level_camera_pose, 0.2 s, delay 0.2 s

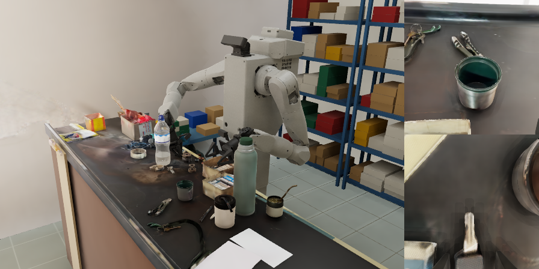R -128 830 1944, 36 93 -8, -23 1 -97, 31. L 51 683 1545, -78 35 -52, -57 -2 82, 89. Camera 844, 0 34 94, 100 0 0
R468708736536593492477501403031 L513671636422535448443498582089

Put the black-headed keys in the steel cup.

R468708736536593492477501403000 L512670637
